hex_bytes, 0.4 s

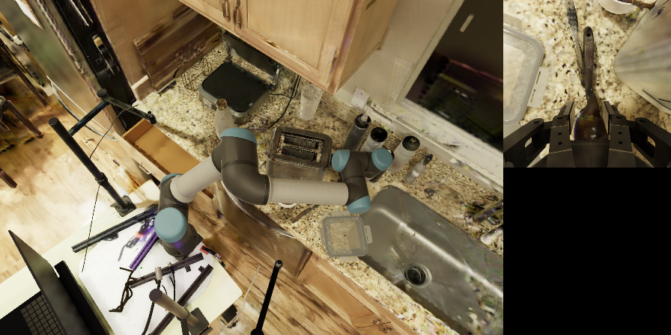R 378 1314 596, -23 97 7, -37 -16 91, 34. Camera 1435, 0 89 46, 100 0 0

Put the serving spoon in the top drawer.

7F87F8924800800800995
